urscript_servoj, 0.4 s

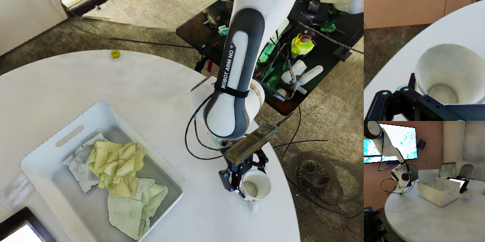R joints 19 38 12 -116 101 143 29, 499 415 77, 8 81 -58, 100 -10 0, 87. Camera 745 374 773, -30 -34 -89, -75 67 0
servoj([0.3230, 0.6671, 0.2035, -2.0216, 1.7646, 2.4902, 0.4974])
rq_move(1)

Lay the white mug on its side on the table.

servoj([0.3219, 0.6666, 0.2035, -2.0238, 1.7646, 2.4902, 0.4974])
rq_move(117)
